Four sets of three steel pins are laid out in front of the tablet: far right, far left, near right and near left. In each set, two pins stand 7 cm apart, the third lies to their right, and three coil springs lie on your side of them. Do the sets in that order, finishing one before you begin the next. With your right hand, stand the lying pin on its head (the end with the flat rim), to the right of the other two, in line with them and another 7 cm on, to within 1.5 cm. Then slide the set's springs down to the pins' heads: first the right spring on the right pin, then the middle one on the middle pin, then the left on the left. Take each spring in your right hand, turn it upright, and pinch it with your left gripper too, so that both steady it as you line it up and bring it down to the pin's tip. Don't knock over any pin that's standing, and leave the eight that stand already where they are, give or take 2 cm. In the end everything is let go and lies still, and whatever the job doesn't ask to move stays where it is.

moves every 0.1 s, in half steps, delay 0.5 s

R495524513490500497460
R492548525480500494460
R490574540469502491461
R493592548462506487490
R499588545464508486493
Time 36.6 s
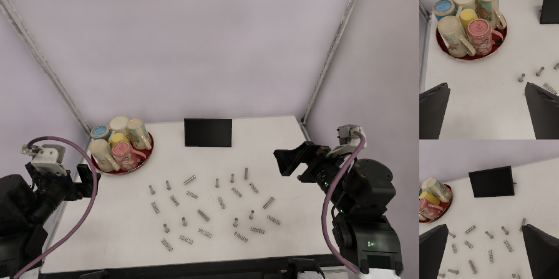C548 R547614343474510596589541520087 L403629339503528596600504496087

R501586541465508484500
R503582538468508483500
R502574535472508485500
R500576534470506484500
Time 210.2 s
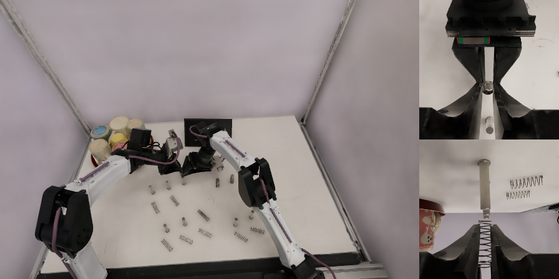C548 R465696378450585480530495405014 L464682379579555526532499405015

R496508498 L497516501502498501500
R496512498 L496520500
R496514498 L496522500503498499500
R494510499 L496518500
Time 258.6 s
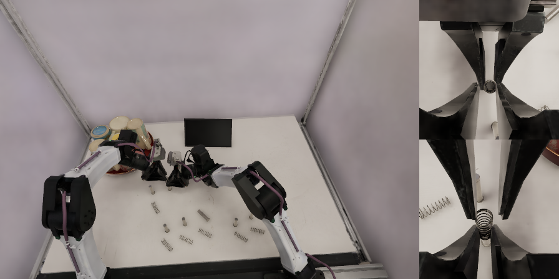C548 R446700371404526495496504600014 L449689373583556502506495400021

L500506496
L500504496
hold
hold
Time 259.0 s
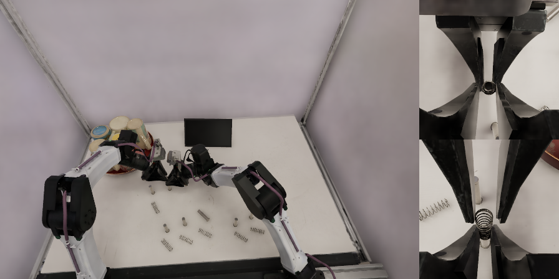C548 R446699371403525495496504600014 L449690373583555501506494400021

hold
R499500502 L499500502500500500492
R500502504498502499490 L498502504500500500492
R500504504 L498502504500500500493
R500504504 L498502504
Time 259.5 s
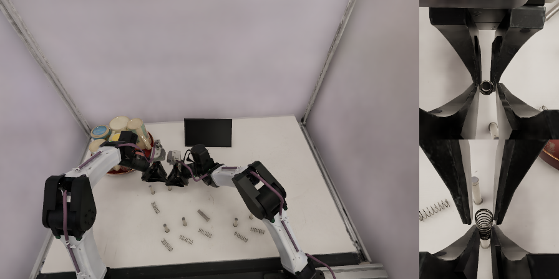C548 R446699371403525495496504600014 L449691373583555501506493400021

R500506504 L499504502
R500506504 L499504502
R500504504501502498533 L499508502497500501500
R500502504501502498533 L497512501
R504500505501502498530 L497518501495500502500
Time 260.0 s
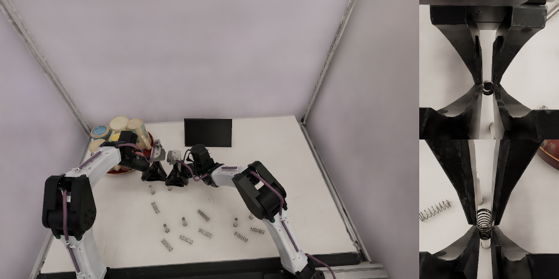C548 R446699371403525494495504600014 L449691373583555501506493400015

R510504503 L499518502495500502500
R521504502 L498520504
R533502501 L498524508
R544494502 L499524511
R556484500 L500524513
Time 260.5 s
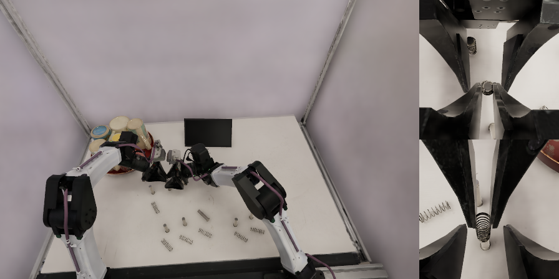C548 R445698372403524494495504600045 L449692373583555500506492400015

R557466498 L499524511
R553448494 L500522509
R537456490 L500520504
R527476487 L500518504
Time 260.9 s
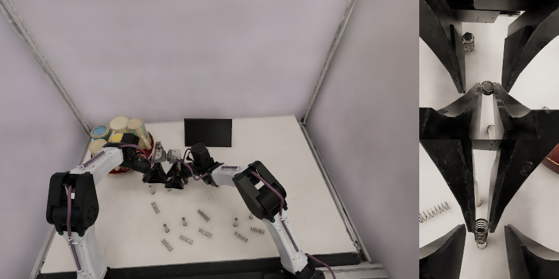C548 R446698372403524495496504600046 L449695373583555498506489401015

R521498486 L499516502502500501500
R519512485496498495500 L500514500499500502500
R518512487 L500508500
R517510489 L500506500
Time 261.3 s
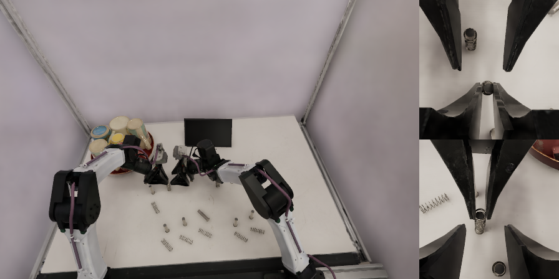C548 R452695374403525496498505600046 L449698373583556498506488401015

R515506492
R511496497
R504488500
R500490500
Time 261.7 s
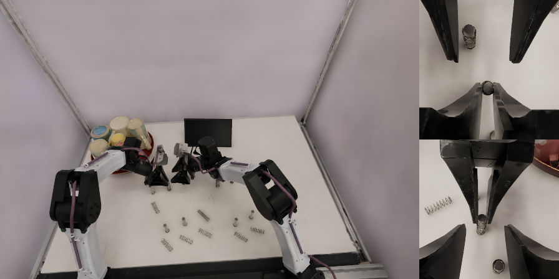C548 R453691373403524496497504600046 L449701373583556498506488401015

R498496499 L499500502500500500522
L499500502500500500522
R500504500 L499496502502500501517
R500504500 L499494502
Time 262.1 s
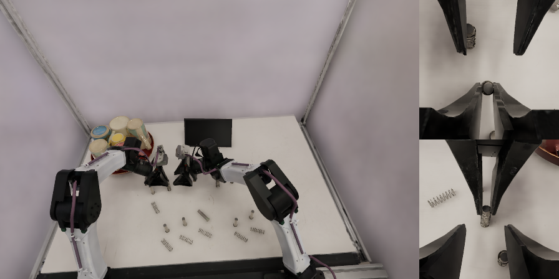C548 R455693372404526495497506600046 L449701373583556498506488401015

R500504500 L499478502
R500504500 L497464501
R500504500 L490446502
R500504500 L485430503
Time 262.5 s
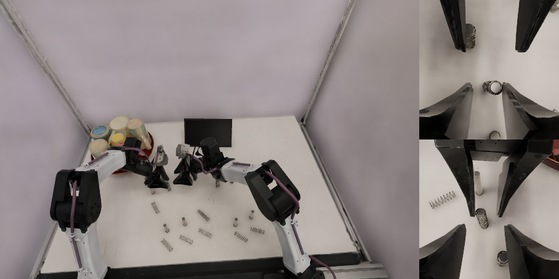C548 R455691372403525495496505600046 L449701373583556498506488401036

R496494491497512494500 L471416508
R493482483495524488500 L461412505506500501500
R483482476491538482500 L446412492506492501500
R471476474491546478500 L436412480506486501500
R465484477490550477500 L425420466508474502500
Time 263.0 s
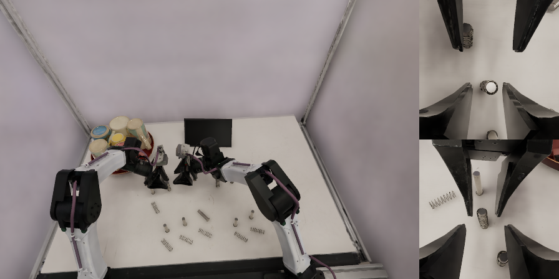C548 R455691372403525495496505600046 L448700372583556497506486401036

R470504484488554476500 L420426458512466502500
R484518496487550477500 L434444459510468503500
R488524498485552477492 L432452469512464504500
R488518498487554477492 L428462478513460505500
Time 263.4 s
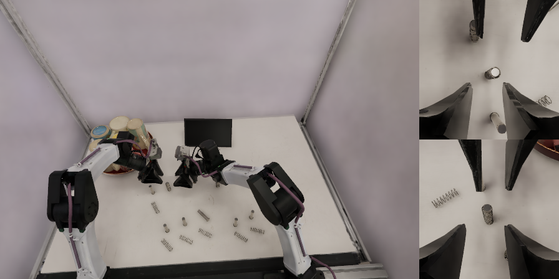C548 R455690369405530502504507600046 L443693374583556499509486401036

R488508501490548481494 L438474481509466505500
R480498494493548483500 L429470481511462506500
R475490496495550484500 L425468484513458509500
R475480505498546487500 L438478481510464507500
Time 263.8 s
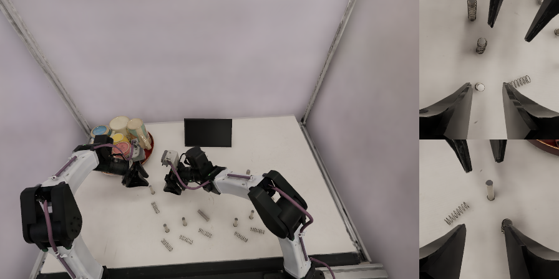C548 R449689363409538514519508598046 L432686367582556511522487403036

R472484506498550486500 L427476480511460508500
R472496501496552482500 L425474484511458508500
R480504503497546485500 L439484484507466508500
R480526499494550481500 L442482486507468508500
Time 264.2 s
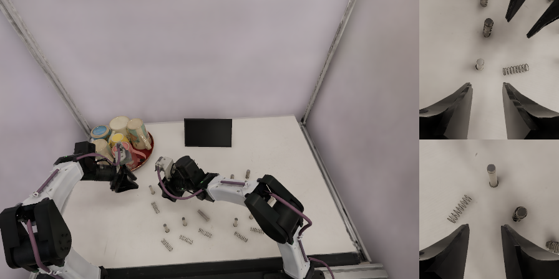C548 R447695359419552528539511592039 L422683363579555528540490409036

R481548493490554477500 L449480489509472509500
R479558493489556474500 L462488491505478507500
R483556493491554475500 L471488496505482507500
R492550494492548476500 L484486505505490507500
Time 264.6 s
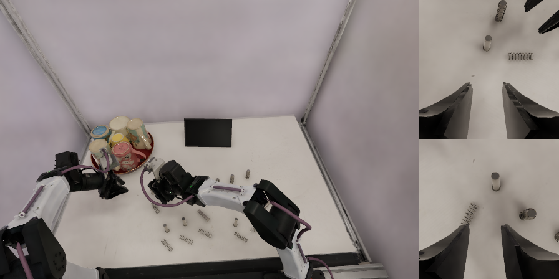C548 R442691356428557540554509584039 L412681358571554544556493418036

R501540503496540482500 L488490505503494506500
R505536507498534486500 L489490503503494506500
R508534511501528489500 L490490502503494508500
R503534511503524490500 L490490502503496506500
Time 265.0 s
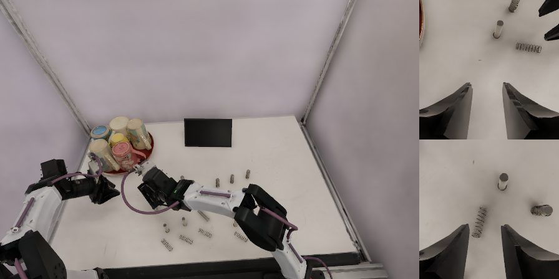C548 R438693354439563548566507574039 L406680355566554552565494424036

R495534509505522491500 L493490501503498506500
R492532507504520493500 L496494503
R491530504504520493500
R495524506504516493500
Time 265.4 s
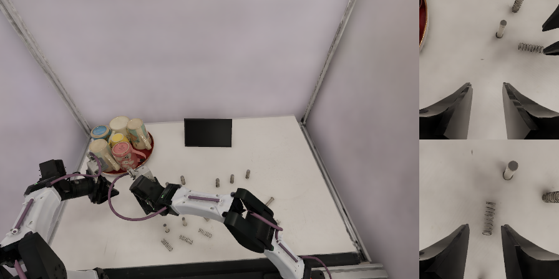C548 R435698350453571553577504564039 L405680356564554554567495426036

R497518510505514494500
R499516511506512497500
R499514511506512497500
R497514510506512497500
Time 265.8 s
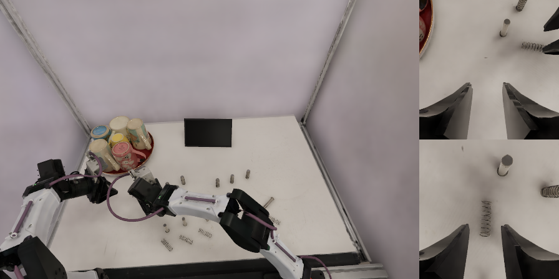C548 R436701351458573554581502559039 L404679356562555556568497427036

R497514510506512497500
R497512510506510497500
R501510507504506497500
R502502505
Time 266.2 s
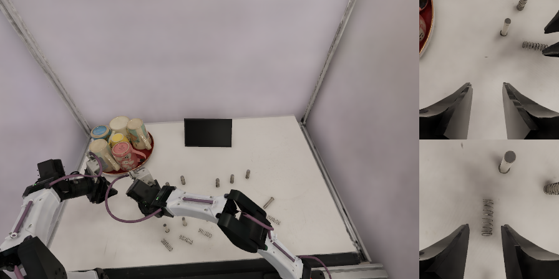C548 R435702350460573555582502558039 L404679356561556556569497427036

R502496505
R499494502
R499494502
R498496499
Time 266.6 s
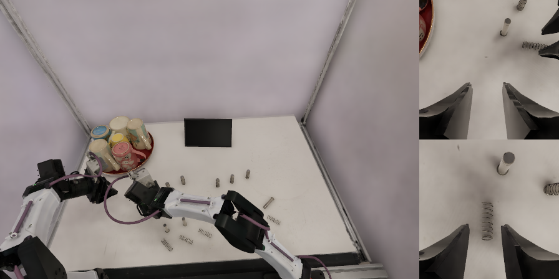C548 R435704351463573557584500555039 L404679356561556556569498427036

hold
hold
hold
R500510500
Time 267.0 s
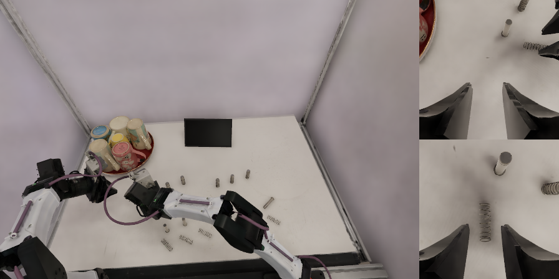C548 R435704351464572559584499554039 L404678356561555556569498427036

R498522499
R498536499
R498548499
R501556498
R501558498
R499548497
R498536499
R499528497502498501493
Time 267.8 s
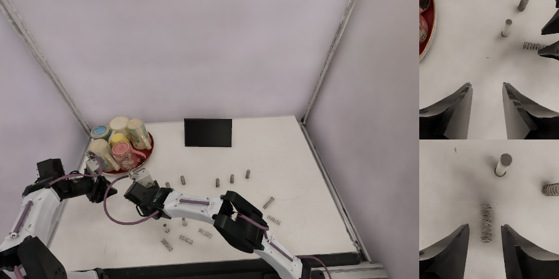C548 R435704351463572559584499554039 L404678356561556556569498427036

R499526497500498500493
R501524498500498500491
R503522499
R501520498500498500493
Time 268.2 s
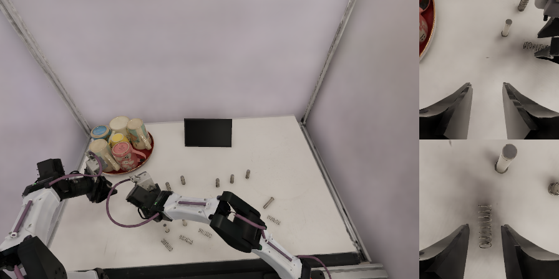C548 R435709351464573559584499554039 L404679356561556556568498427036

R502520496
R502518496500498500493
R501512498
R498506499500500500477
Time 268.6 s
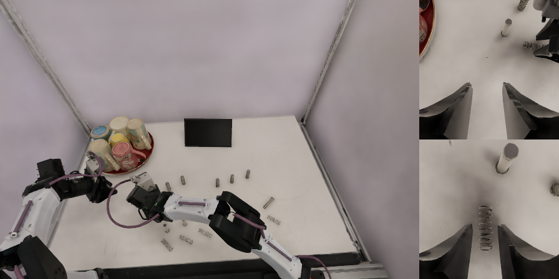C548 R435710352463572559584499554030 L404679356561556556568498427036

R498502499500500500480
R501502498499500497487
R502502501499500497488
R502502501499500497488
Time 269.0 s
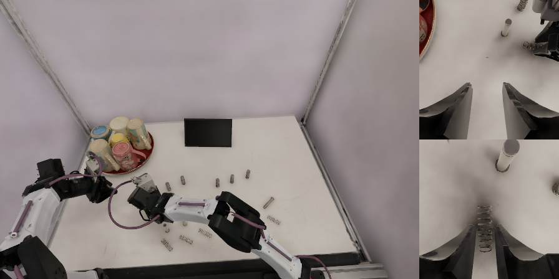C548 R435712351463572559584499554022 L404679356561556556568498427036

R521484499499490497490
R538464500499480497490
R566456498499468497490
R590448500497458496490
R577446504499462502490
R566440507501458507490
R556436504502452513490
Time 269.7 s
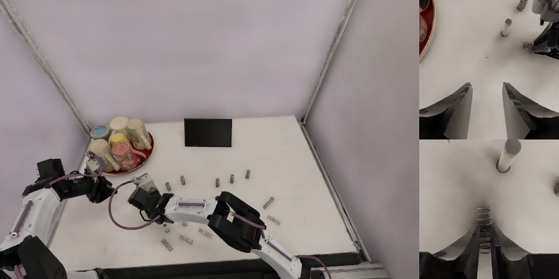C548 R435712351462571559584499555014 L404679356561556556568498427036

R539436498504456513490
R546430503505454516490
R549428505507450517490
R541438499506456514490
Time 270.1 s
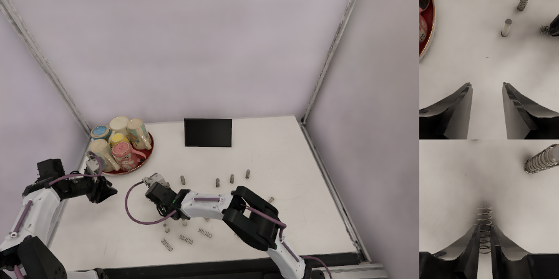C548 R449712351459576551575497566014 L404679356561556556568498427036

R551440502506454514490
R553442498508450515490
R547452493506456514490
R556454496506452514490
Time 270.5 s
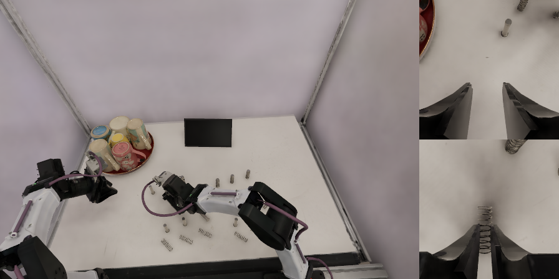C548 R458710352453577542565498576014 L404679356561556556568498427036

R559456495504448513490
R549462487503454511490
R562470485502452510490
R567476476502446510490
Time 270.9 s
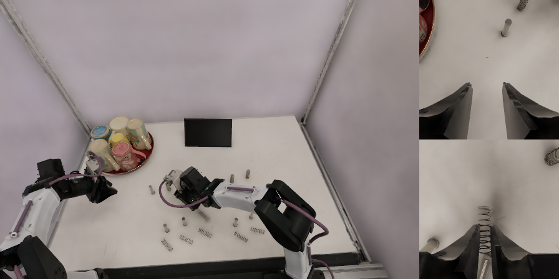C548 R470707352444577531549500587014 L404679356561556556568498427036

R556478470500452509490
R567488476500452509490
R566496473499448511490
R548492469499456511490
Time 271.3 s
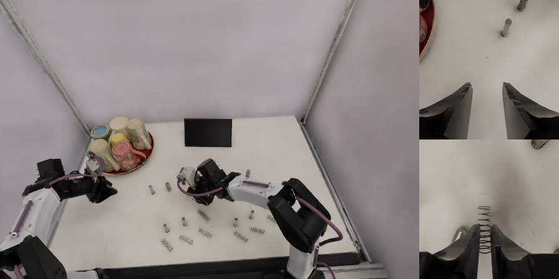C548 R480706355438575522534500594014 L404679356561556556568498427036

R542510472497464510490
R526526466495468509490
R516526465494474508490
R509524469492482507490
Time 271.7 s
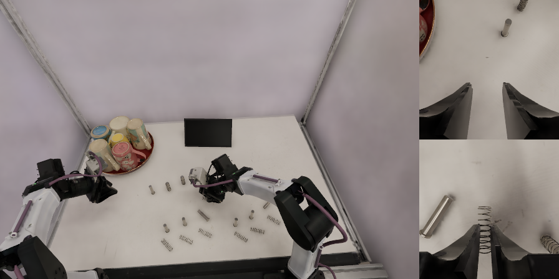C548 R490707355435575511517501599014 L404679356561556556568498427036

R504514475494488508490
R499502477493490510490
R498500478493492510490
R499500479494494508490
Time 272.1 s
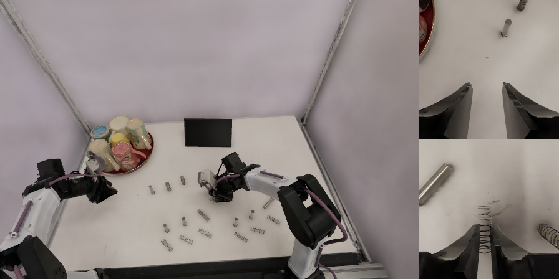C548 R496709355433574503503499600014 L404679356561556556568498427036

R499500479492496507490
R499500479492496507514
R501498480492496507506
R502496483493496505507
